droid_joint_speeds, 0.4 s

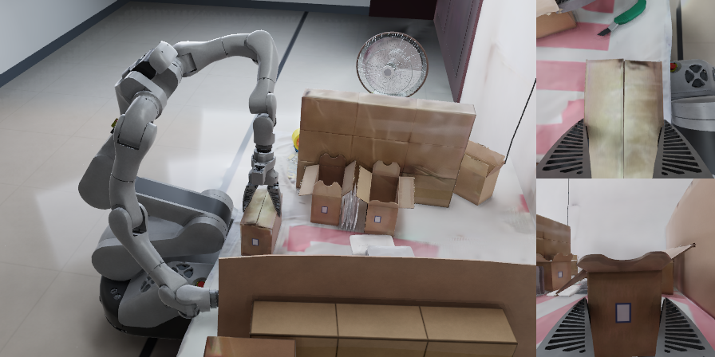R joints -69 -11 29 -71 21 30 47, 501 -411 81, 98 21 0, 21 -98 0, 119. L joints -56 13 112 -108 -90 58 -8, 355 -84 134, -1 -17 -99, -100 10 0, 119. Camera 535 -1546 1286, -9 82 -56, 99 11 0

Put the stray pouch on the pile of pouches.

[-0.36, 0.02, 0.11, -0.31, 0.14, -0.07, 0.07, 0.00, -0.18, 0.09, -0.10, -0.08, -0.08, 0.06, -0.10, 0.00]
